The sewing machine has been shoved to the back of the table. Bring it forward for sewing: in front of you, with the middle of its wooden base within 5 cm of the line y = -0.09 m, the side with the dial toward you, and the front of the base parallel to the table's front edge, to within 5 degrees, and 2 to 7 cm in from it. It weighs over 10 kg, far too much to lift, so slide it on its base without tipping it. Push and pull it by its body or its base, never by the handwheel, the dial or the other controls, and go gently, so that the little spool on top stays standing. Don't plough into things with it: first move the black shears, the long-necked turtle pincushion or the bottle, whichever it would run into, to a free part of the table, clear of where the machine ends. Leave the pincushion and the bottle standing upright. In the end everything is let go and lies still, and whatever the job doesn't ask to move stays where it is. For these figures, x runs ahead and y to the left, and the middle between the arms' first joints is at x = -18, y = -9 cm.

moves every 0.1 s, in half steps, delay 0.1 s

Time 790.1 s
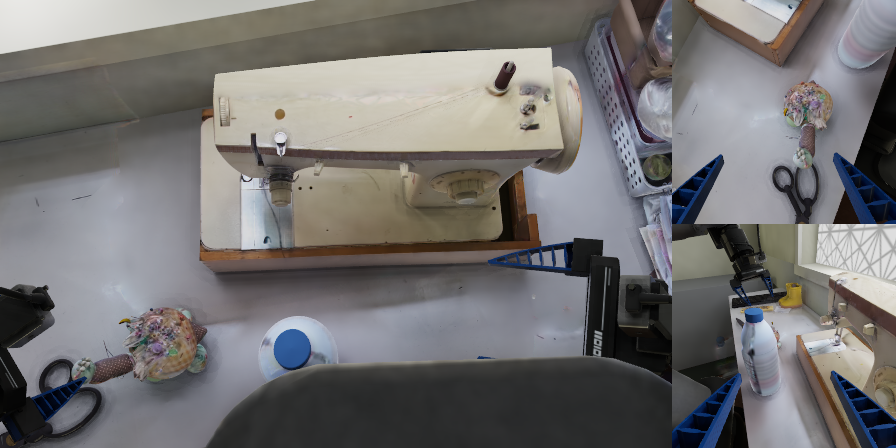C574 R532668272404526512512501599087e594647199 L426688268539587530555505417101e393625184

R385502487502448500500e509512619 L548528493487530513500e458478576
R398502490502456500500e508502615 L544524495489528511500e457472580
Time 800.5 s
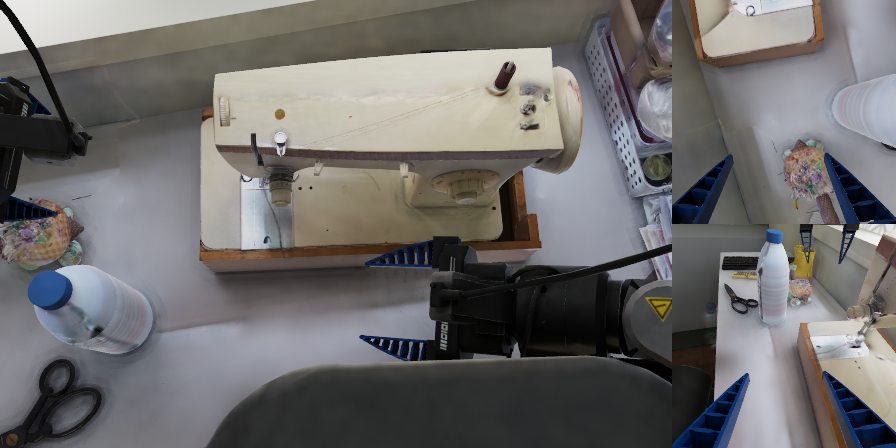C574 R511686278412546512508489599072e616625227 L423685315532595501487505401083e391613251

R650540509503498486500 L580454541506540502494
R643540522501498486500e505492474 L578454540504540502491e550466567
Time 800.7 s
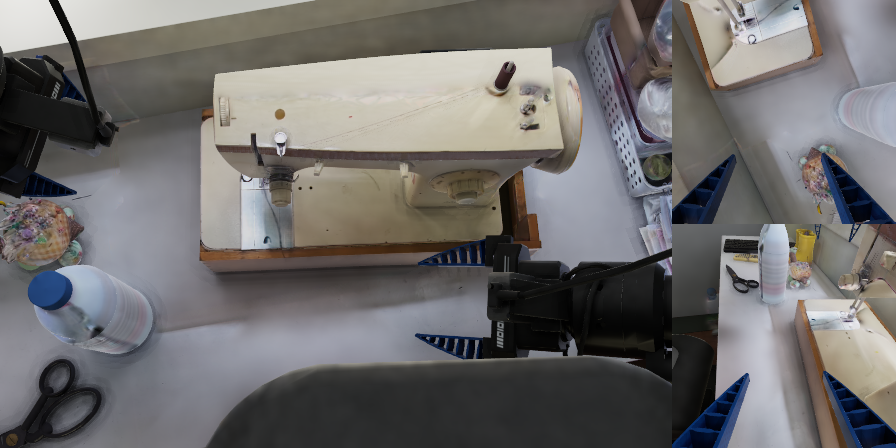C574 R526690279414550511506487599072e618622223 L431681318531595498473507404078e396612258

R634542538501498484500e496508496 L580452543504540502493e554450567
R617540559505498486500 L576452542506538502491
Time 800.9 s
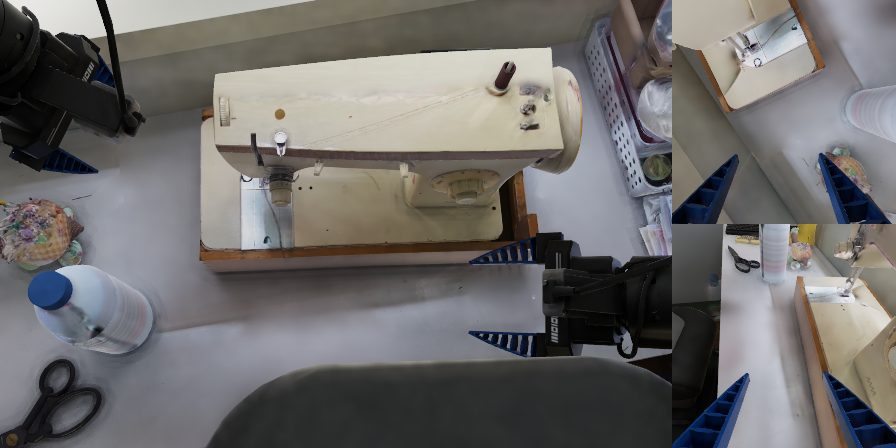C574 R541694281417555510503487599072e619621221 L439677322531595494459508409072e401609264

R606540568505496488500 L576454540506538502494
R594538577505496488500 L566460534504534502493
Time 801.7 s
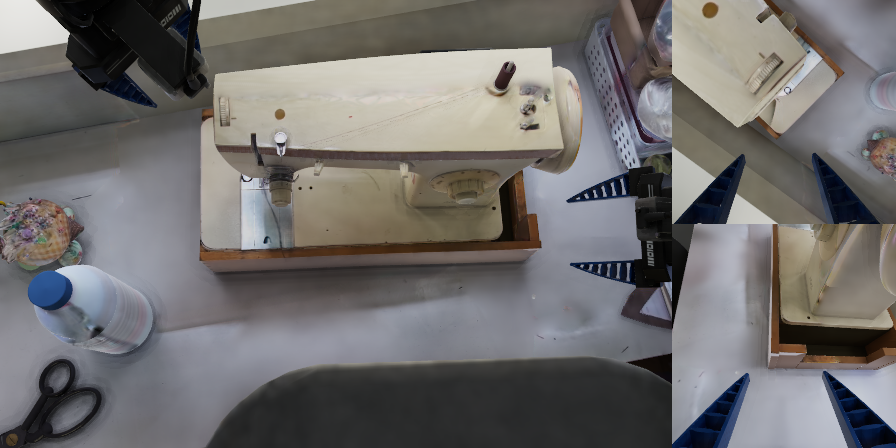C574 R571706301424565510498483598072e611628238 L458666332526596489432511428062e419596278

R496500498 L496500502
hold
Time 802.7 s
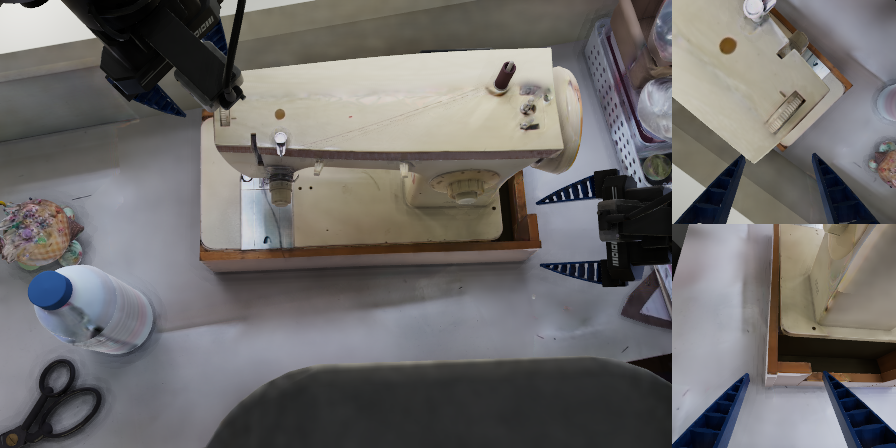C574 R563712302424564509497483598072e608632240 L465668330526596490432511427062e420596278

R470526504 L531512490e514480505
R476520505500500500492 L520508495
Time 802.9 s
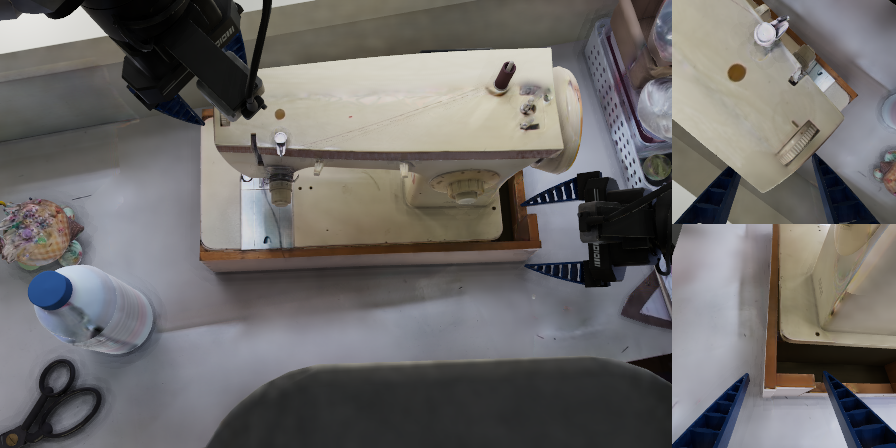C574 R559716303424564509497483598072e606634241 L470670328527596489432511427062e422595279

R478518505500500498492 L520508495
R488512505500502498465 L516504495
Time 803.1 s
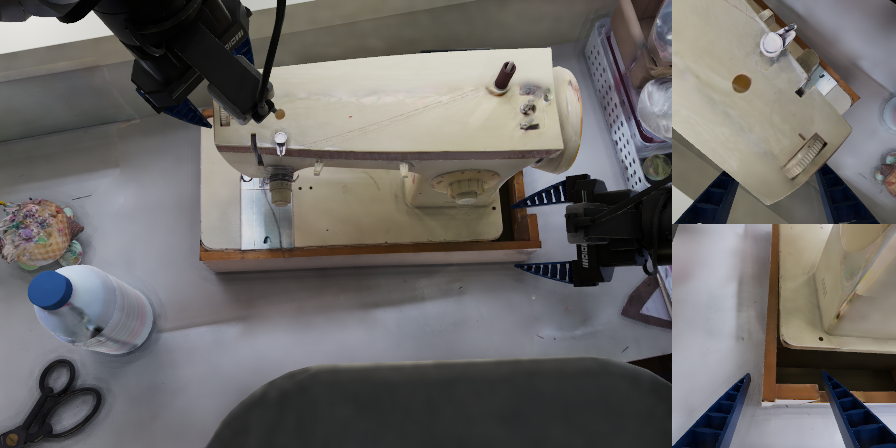C574 R556718303424564508496483598068e604636242 L472670328526596489432510427062e423594279

R494504502500500500469 L506500498
R500500502500500500482
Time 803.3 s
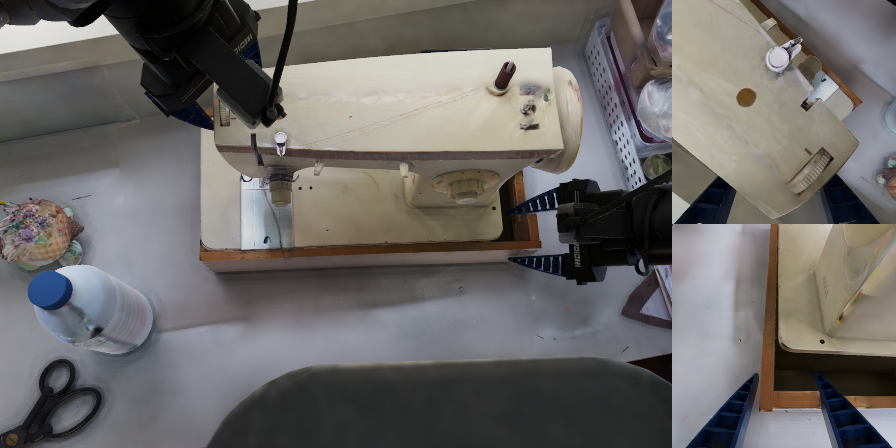C574 R555719303424565509497483598054e604636242 L473671328526596489432510427062e423594279

R500500500500500500485
R500500500500500500485
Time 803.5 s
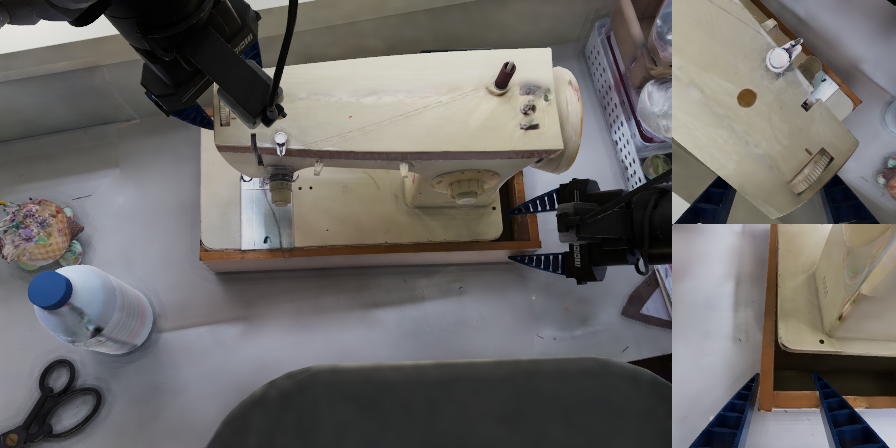C574 R555719303424565509497483599051e604636242 L473671328526596489432510428062e423594279

R500500500500500500485
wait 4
R498502498 L500502496
R496502492498498500490 L503504488498500500500
R493506478496496502490 L499506478494502502500
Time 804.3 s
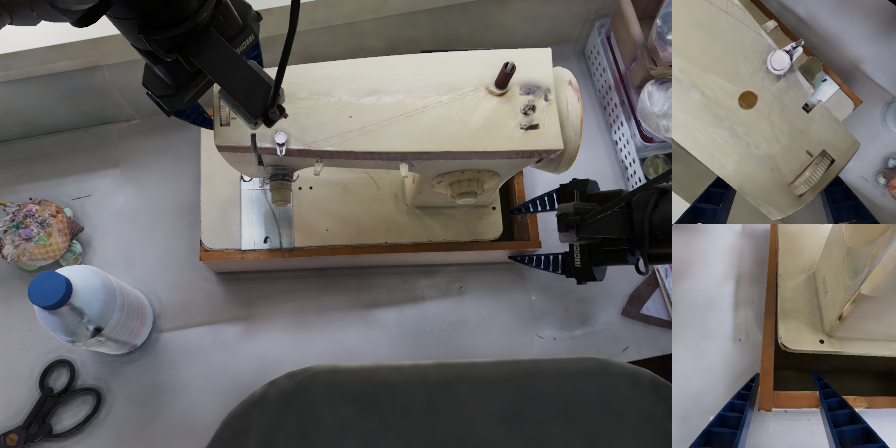C574 R555719303424565509497483599051e604636242 L473671327526596490432511428062e423594279

R488510463494494502490 L496508470492502502500
R488508457494492502490 L494508464494502502500e484482493
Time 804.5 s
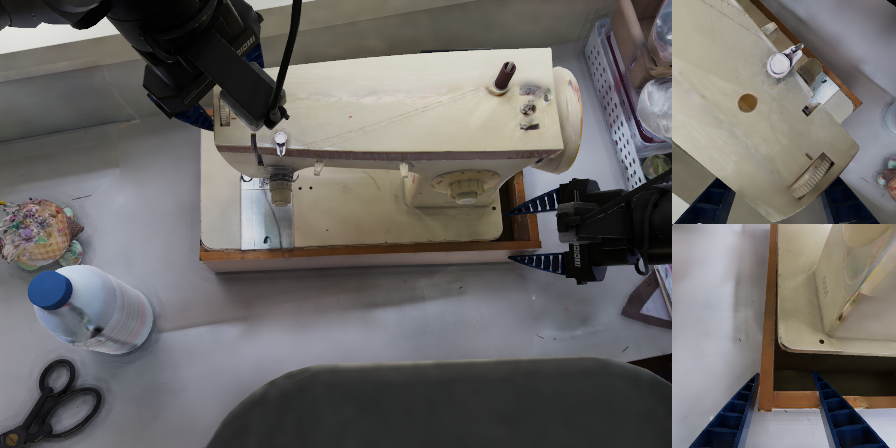C574 R555719303424565509497483599051e604636242 L473671327526596490432510427062e422594279

R489508455494492502490 L494508460494500502500e482476493
R490508459496492502490 L494506462494500502500
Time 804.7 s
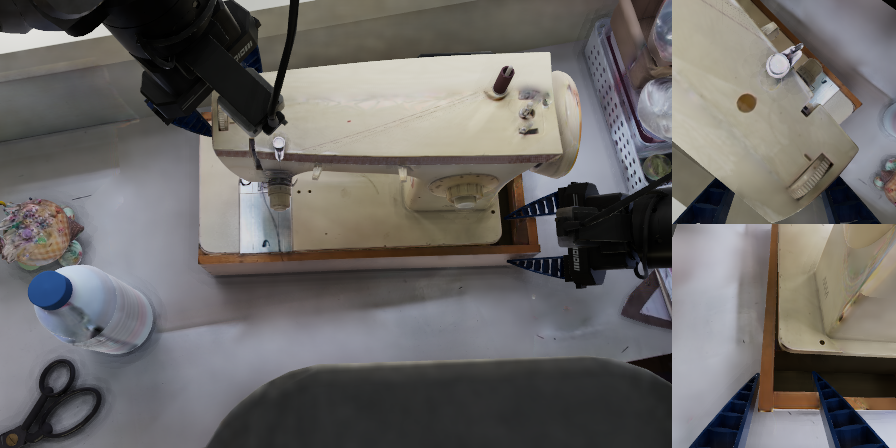C574 R555718302424565508496483599050e604636241 L473671325526596490433511427063e421592279

R492508459496494502490 L494506462494502502500
R494510460496494500490 L496506464494502502500
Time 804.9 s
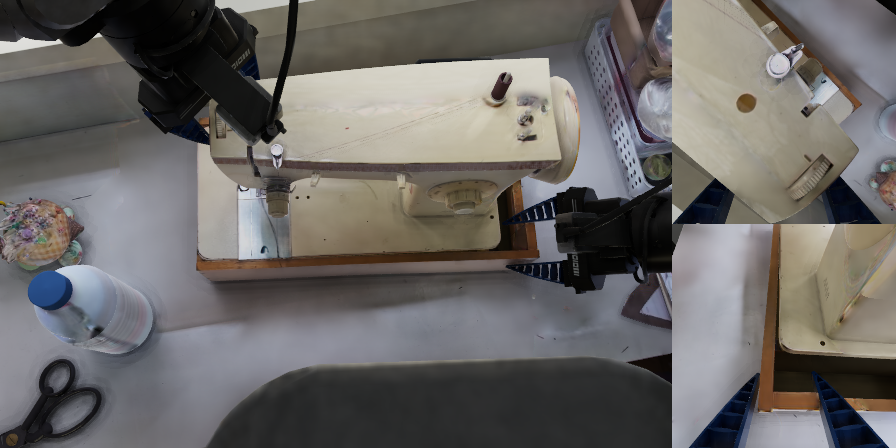C574 R554718300424564507495483598050e605636240 L472671323526596490433510426063e419590278

R494510460494494500490 L496508462494502502500
R494508462494494500490 L496508462494500500500
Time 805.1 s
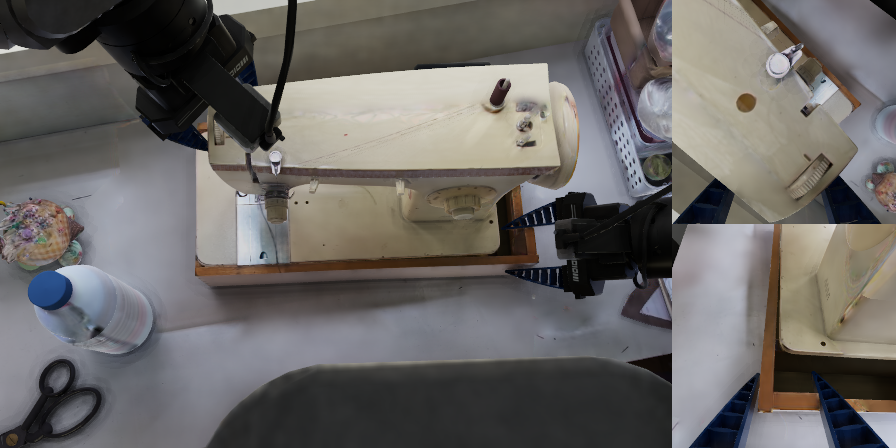C574 R554718298424564507494483598050e605636239 L472671322525596490434510426063e418590277

R494508462494494502490 L496508462492500500500
R494508460496494502490 L496508460492502502500e488484493
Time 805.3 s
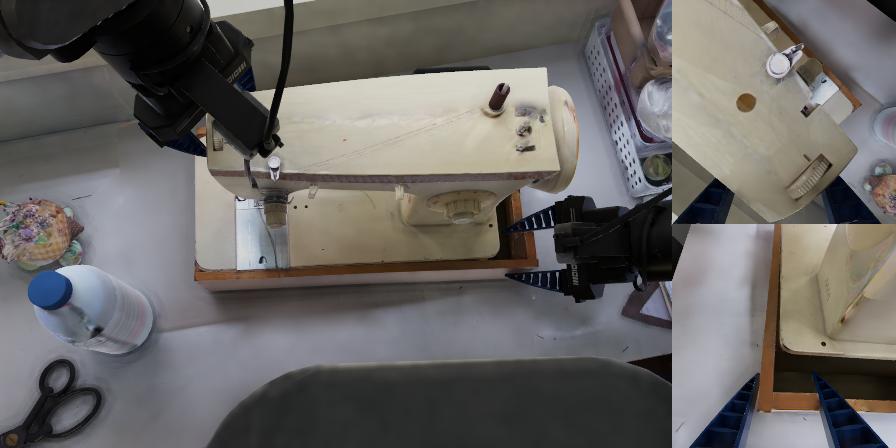C574 R554718297424564506494483598050e606636238 L472671321526596491434510425063e416589276

R494508460496494500490 L496508460494502502500e488482491
R494508460494492500490 L494508458494500502500
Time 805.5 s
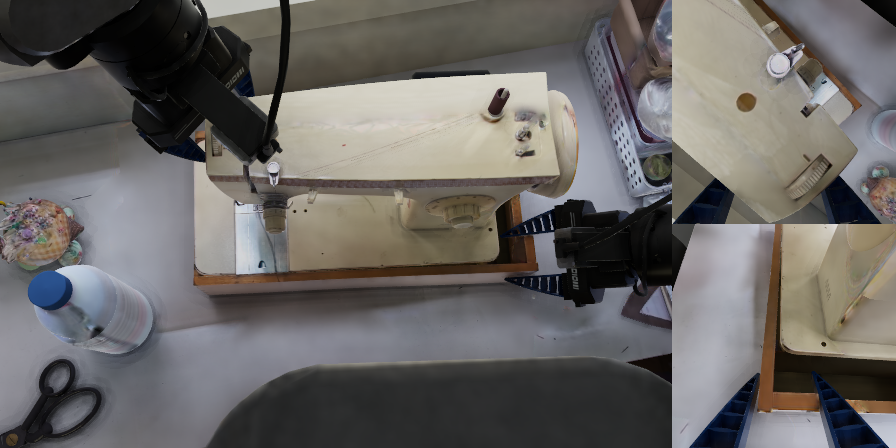C574 R553718296423564506493483598050e606636237 L471671319526596491435510425063e415588276

R494510458494492500490e501504486 L494506458492500502500
R494508458496492500490 L494506458492502502500
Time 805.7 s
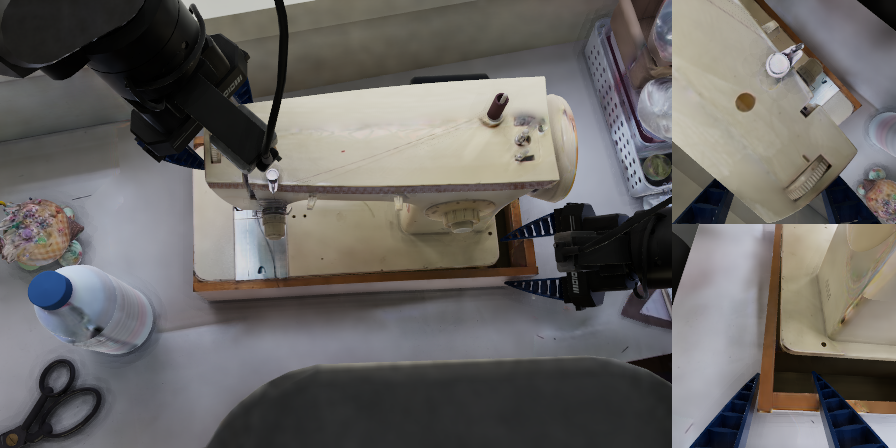C574 R553718295423564505492483598050e607636236 L471671317526596491436510424064e413586275

R494508458496494502490 L496506460494502502500
R494508460494494502490 L496506462
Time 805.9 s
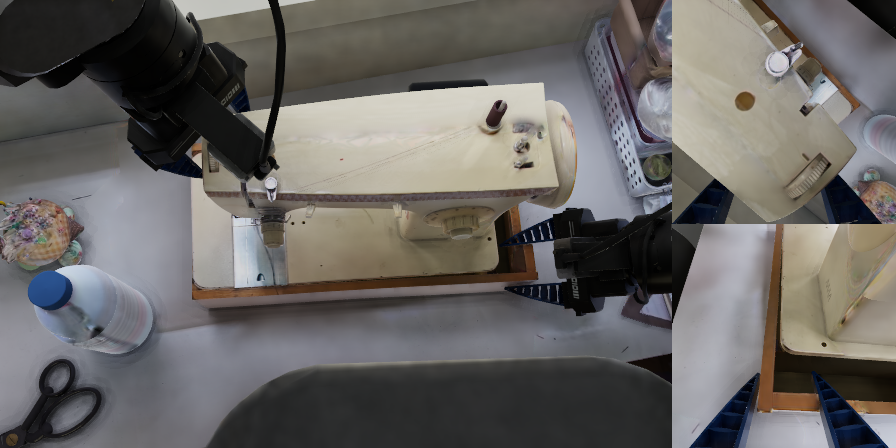C574 R553718293423564504491483598050e607636235 L470671315526596490436510424064e412586274

R494508460494494500490 L496506462494500500500
R494508460494494500490 L496506462494500500500
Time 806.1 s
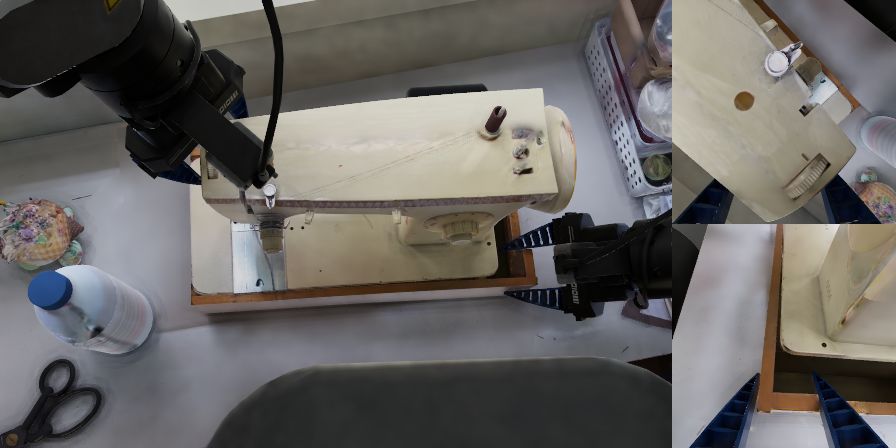C574 R553718291423564504491483598050e607636234 L470671313526596491436510423063e411585273

R496508460496494500490 L496506462494500500500
R495510452496492500490e507500480 L496506460494500502500
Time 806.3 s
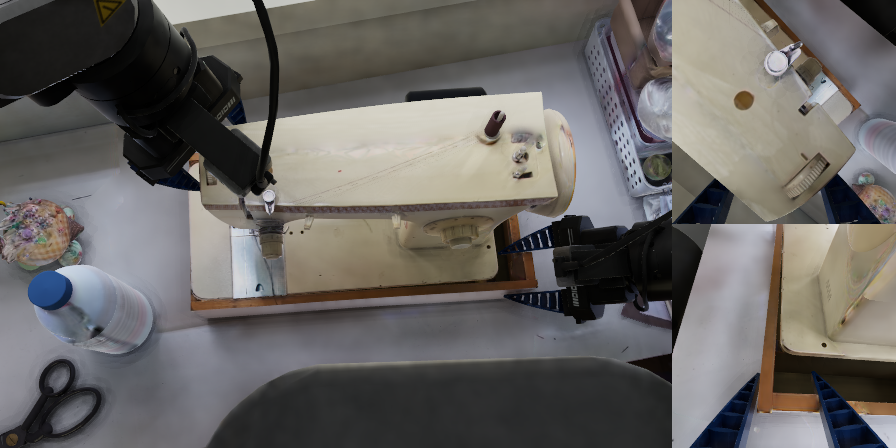C574 R553718291423564503490484598050e607635234 L470671312526596491437510423063e410585272

R495508452494492502490 L496508458492502502500
R493510446494492502490e505500480 L496508460494502502500
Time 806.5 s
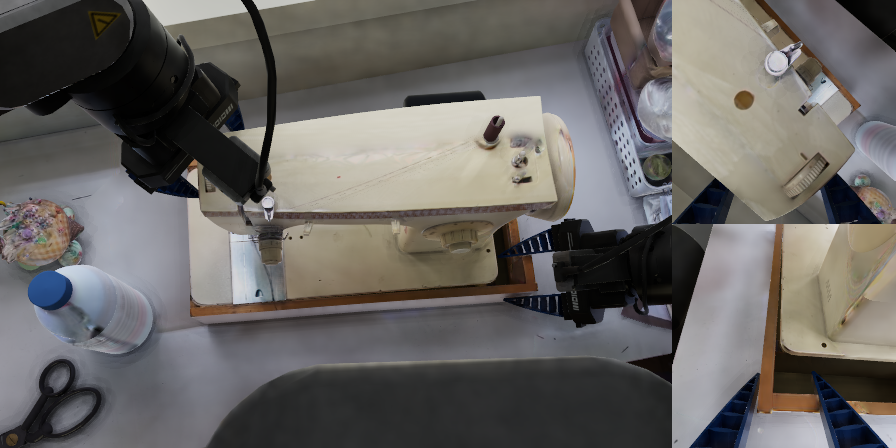C574 R552718290423564503490483598050e608635233 L469671310526596492438510422064e408584271

R493508448494492502490 L497508454492502502500
R495508456494492500490e505500486 L496506458492500502500
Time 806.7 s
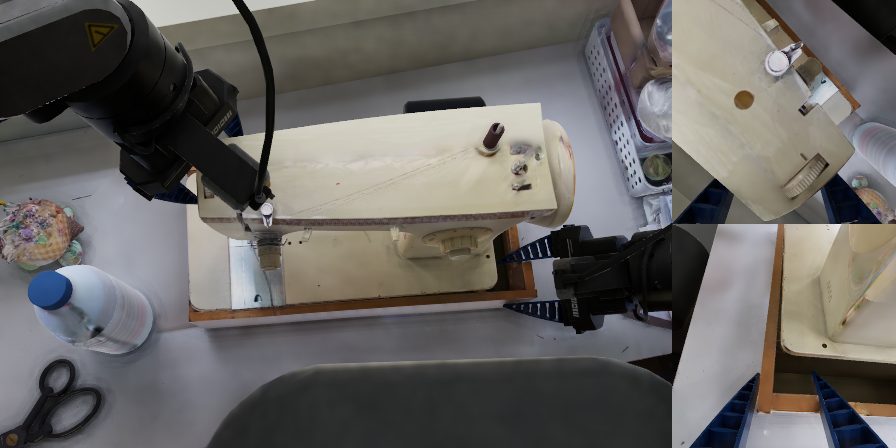C574 R552718288423564502489483598050e609635232 L469671308526596492438510422064e407584270

R495508454494492500490 L494506458494500500500
R494508458494494500490 L496506460
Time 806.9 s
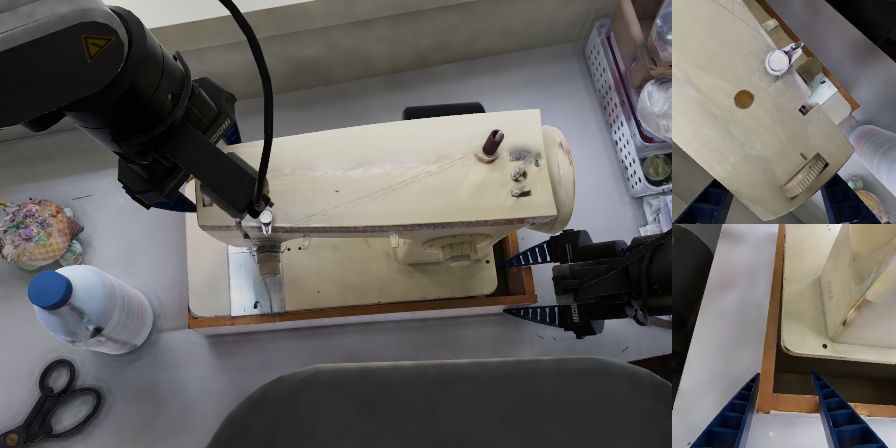C574 R552718286423564502488483598050e609635231 L469671306526596491439509421064e406584270

R494508458496494500490 L496506460494500502500
R496506460496494500490 L496506460494500502500
